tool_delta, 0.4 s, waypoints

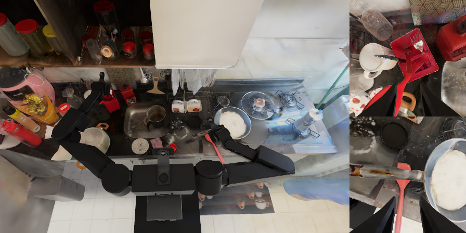R 260 1027 482, -2 86 50, 86 -24 45, 34. L -452 987 749, -21 87 45, 98 20 6, 33. Camera 1234, 2 87 50, 100 -2 0

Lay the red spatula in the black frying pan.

R440501479500499505499 L500500500500500500501
